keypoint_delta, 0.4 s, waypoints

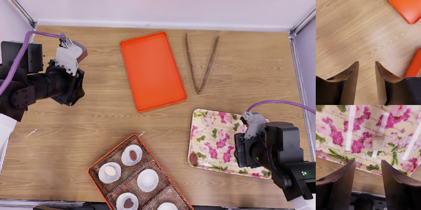R 276 661 46, -9 91 40, 98 1 20, 46. L -235 555 217, 29 82 49, 86 1 -51, 29. Camera 752, 0 96 29, 100 0 0

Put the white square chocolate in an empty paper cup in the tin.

R515536508509499511511498499 L500500500496500502504500498
